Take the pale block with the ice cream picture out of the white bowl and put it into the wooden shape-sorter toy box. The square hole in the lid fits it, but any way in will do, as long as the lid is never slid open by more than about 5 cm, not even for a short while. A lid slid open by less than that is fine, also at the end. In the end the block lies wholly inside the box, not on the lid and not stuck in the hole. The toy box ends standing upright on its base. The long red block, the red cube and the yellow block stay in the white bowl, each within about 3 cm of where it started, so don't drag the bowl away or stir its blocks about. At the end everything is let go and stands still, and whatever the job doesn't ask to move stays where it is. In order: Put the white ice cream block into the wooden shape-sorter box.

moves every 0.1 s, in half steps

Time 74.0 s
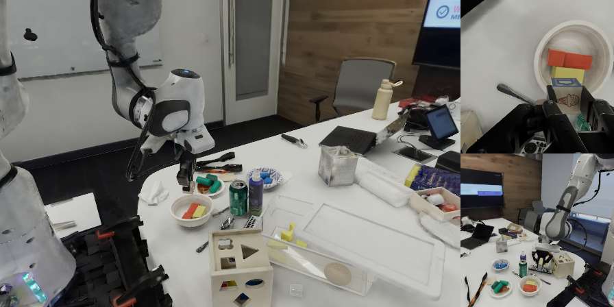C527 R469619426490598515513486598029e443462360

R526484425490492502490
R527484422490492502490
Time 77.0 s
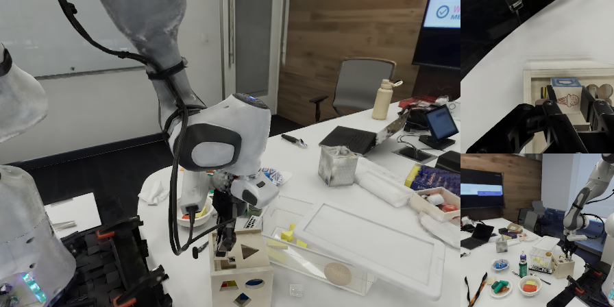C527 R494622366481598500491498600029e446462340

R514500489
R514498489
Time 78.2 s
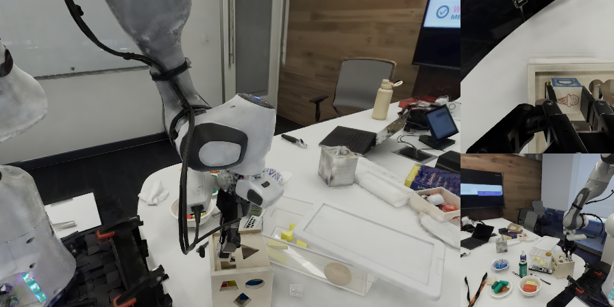C527 R496622365481598498490500600029e447463340

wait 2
R502502498
R506508497502502502490
R508512499
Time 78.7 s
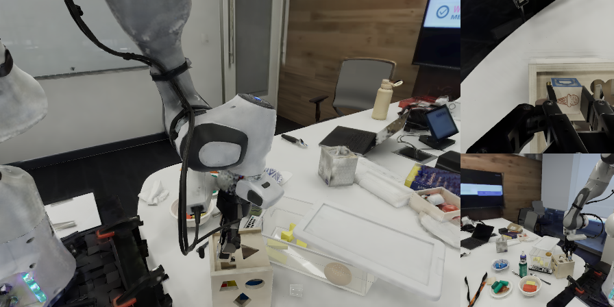C527 R496622365481598498491500600029e447463340

R510516500505502503490
R511520502505504503490
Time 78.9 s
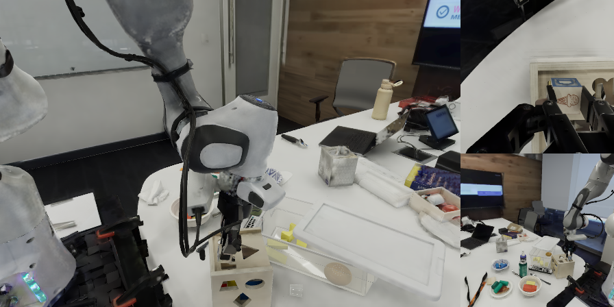C527 R497623364481598498491500600029e448463340

R511522504505504505490
R511522504505504505490
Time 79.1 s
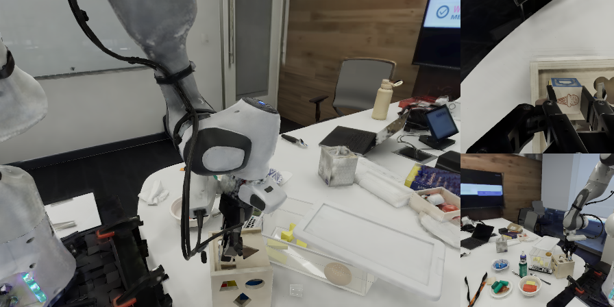C527 R497624364480598499492499600029e449464339

R511522504507504505490
R511522504507504505490
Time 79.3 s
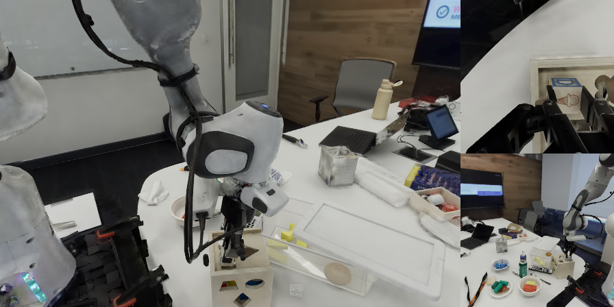C527 R498625364479598500493499600029e451465339

R511522504507504505490
R509522503507504505490
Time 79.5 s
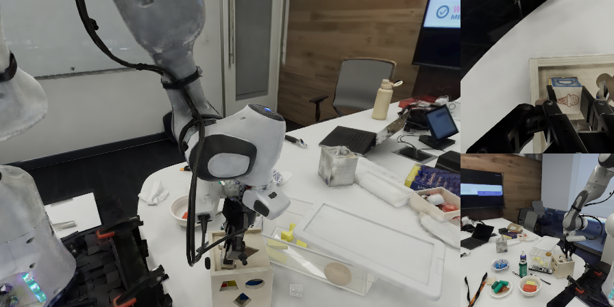C527 R499626364478598500494498600029e452466338

R505524503507504505490
R503518504507504505490
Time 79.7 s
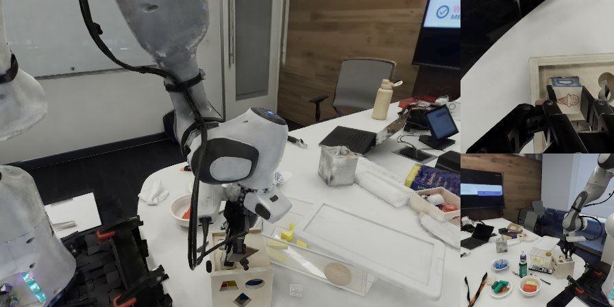C527 R499627364478597501494498600029e453467338

R503514504507502503490
R503508504505502503490
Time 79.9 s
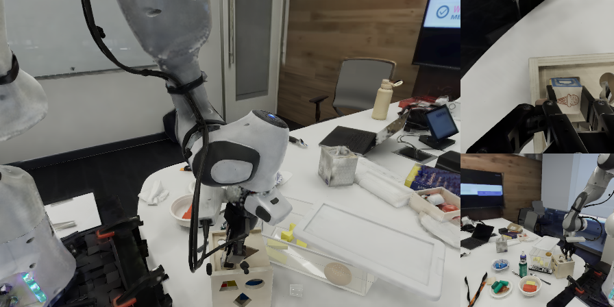C527 R499628364477597501495497600029e454468337

R503506504
R503504504
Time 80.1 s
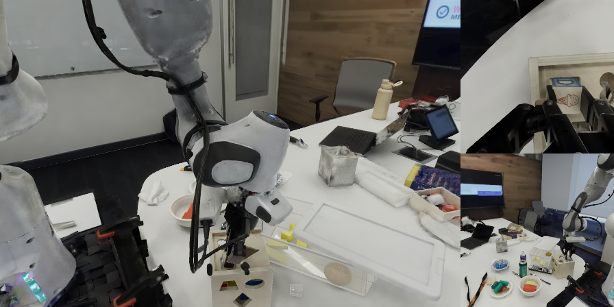C527 R499628364477597501495497600029e454468337

R503504504
R501502504
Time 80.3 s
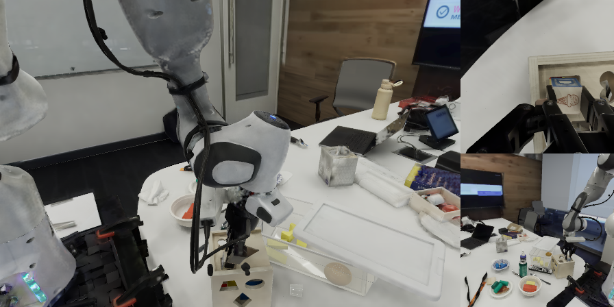C527 R499628364477597502495497600029e455468337

hold
hold
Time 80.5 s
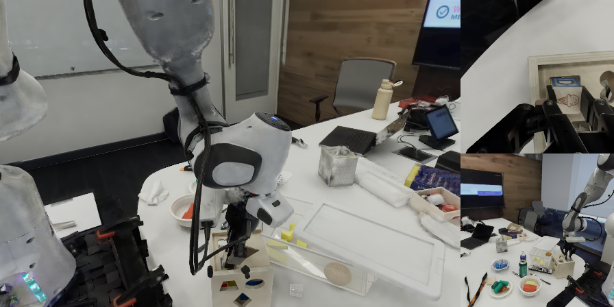C527 R499629364476597502496496600029e455468337

R500500502504500499514
R500498502502500500506
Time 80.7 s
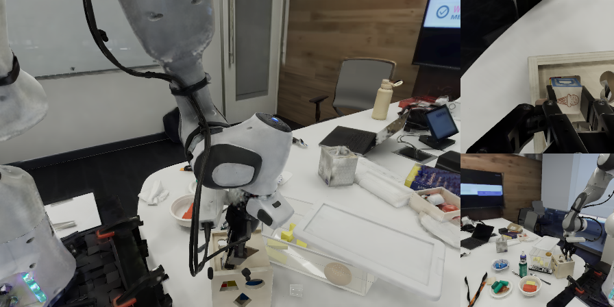C527 R499629364476597503496496600032e455468337

R500498502502500500506
R498500502
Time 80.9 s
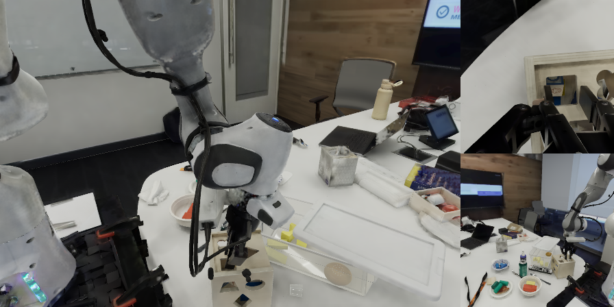C527 R499629364476597504496495600035e455468336

hold
hold
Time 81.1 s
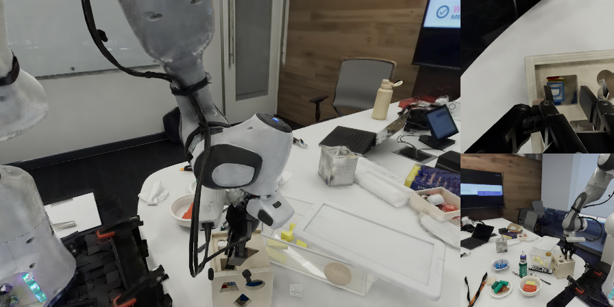C527 R499629364476597504496495600035e455468336

hold
hold
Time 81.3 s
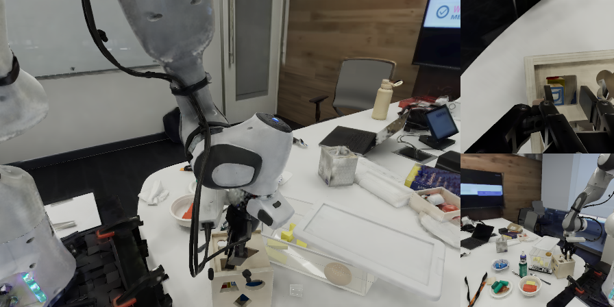C527 R499629365476597504496495600035e455468336

hold
hold
R500488500
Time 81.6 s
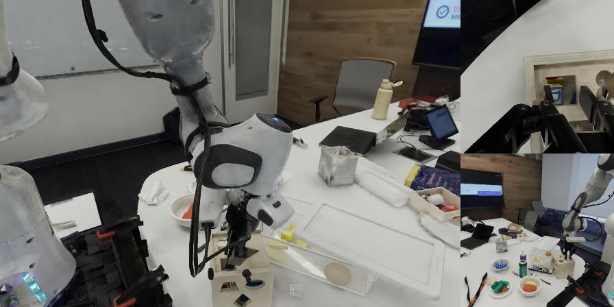C527 R499629365476597504496495600035e455468336

R500476500
R500454498500500498540
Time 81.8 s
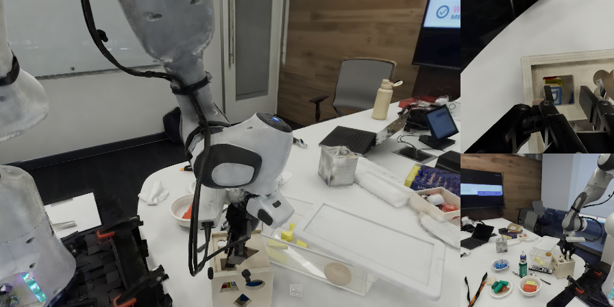C527 R499628366476597505496494600036e455468336

R499432494498498498540
R496398490496498499540
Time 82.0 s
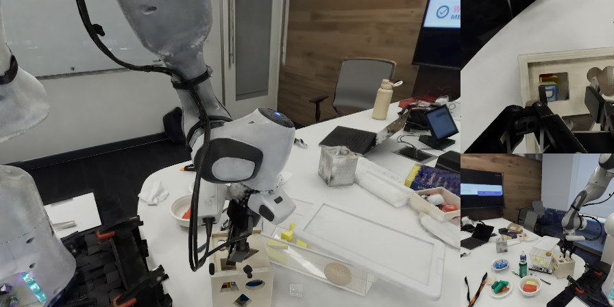C527 R500625366476597506496493600051e452466336

R494370489496498499540
R492392487493498497533
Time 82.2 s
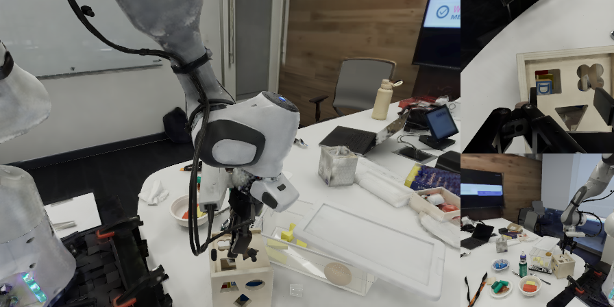C527 R501617367475597507496492600068e447463338

R489426484493498497524
R485460482493498497515
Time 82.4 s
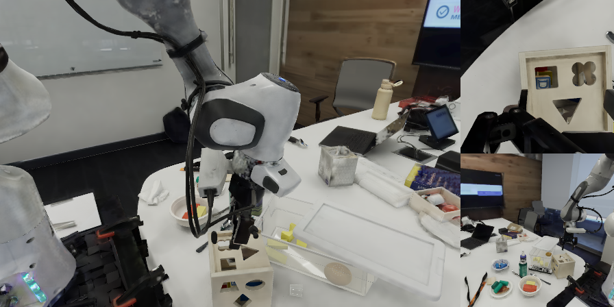C527 R501611366476597505496494600084e441460340

R485484486496500499507
R488492488
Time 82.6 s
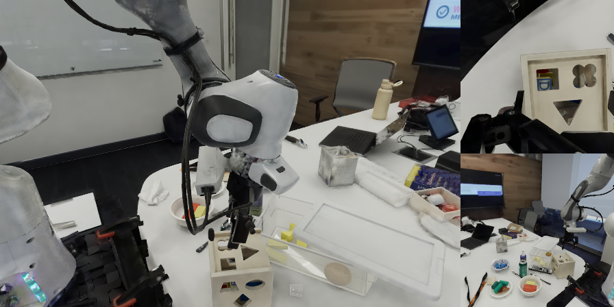C527 R500611366476597504496494600088e440459340

R492492489
R496490490
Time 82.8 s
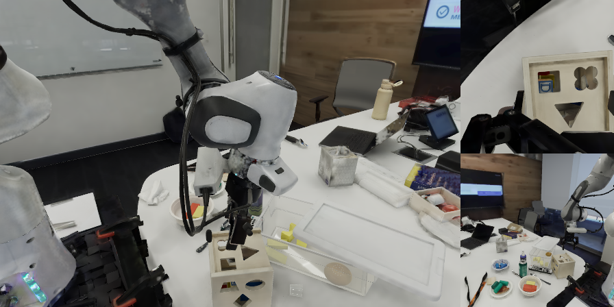C527 R499611365476597504496495600088e440459340

R499490494
R500492498
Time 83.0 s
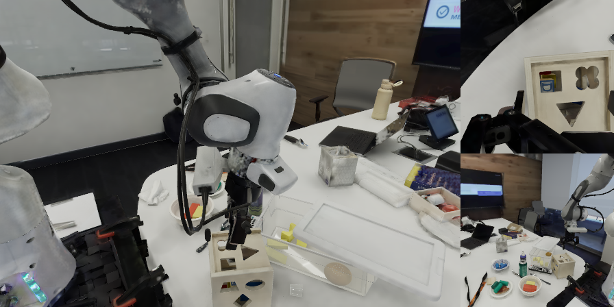C527 R499610365477597504496495600088e439458340

R500496500
hold
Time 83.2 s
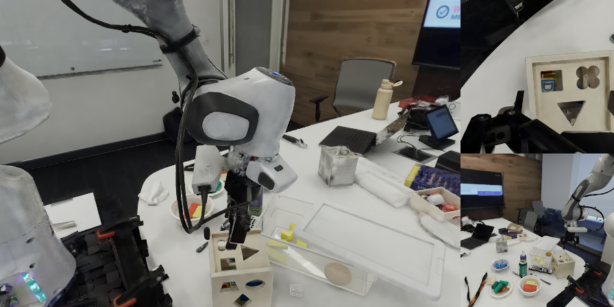C527 R499610364477597503496496600088e438458341

hold
hold
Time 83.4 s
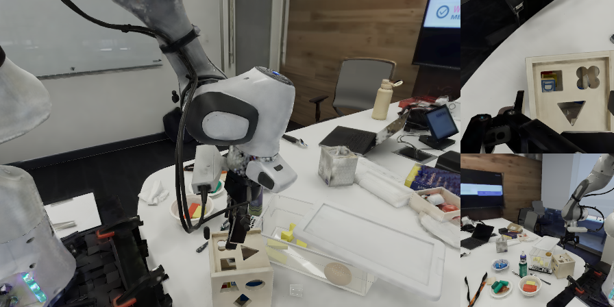C527 R499610364477597503496496600088e438458341

hold
hold
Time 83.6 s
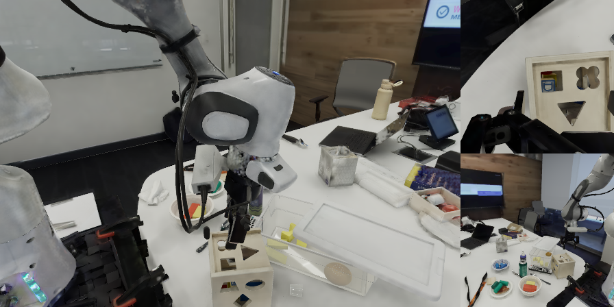C527 R499610364477597503496496600088e438458341

hold
hold
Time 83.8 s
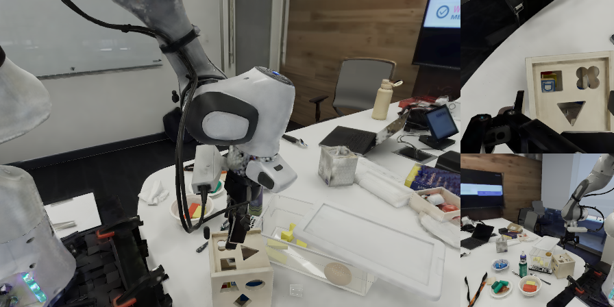C527 R499610364477597503496496600088e438458341

hold
hold
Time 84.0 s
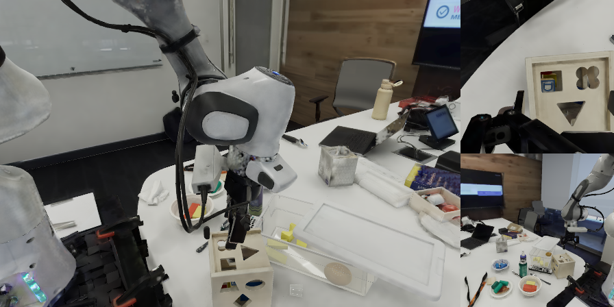C527 R499610364477597503496496600088e438458341

hold
hold
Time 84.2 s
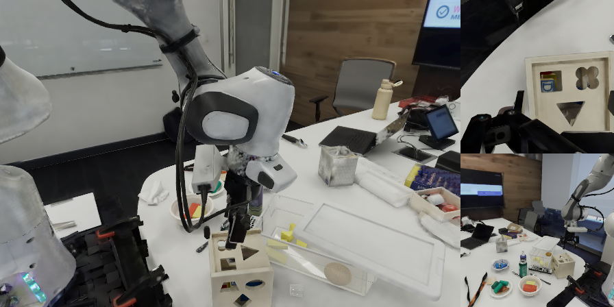C527 R499610365477597503496496600088e438458341

hold
hold
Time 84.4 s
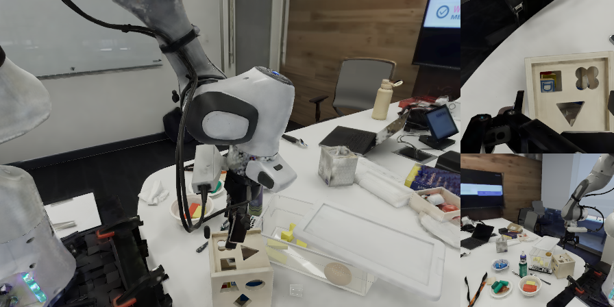C527 R499610365477597503496496600088e438458341

done
